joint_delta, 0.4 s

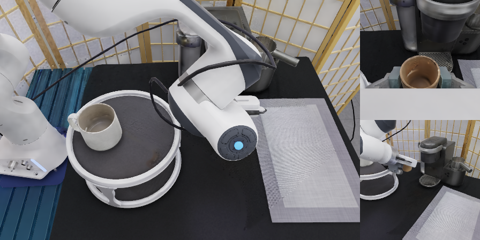R joints -9 13 -6 -124 57 106 88, 523 22 231, 2 82 -58, 100 -3 -1, 54. Camera 408 -444 785, 3 58 -81, 100 -5 0

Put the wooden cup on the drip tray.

R512608526567549536472496
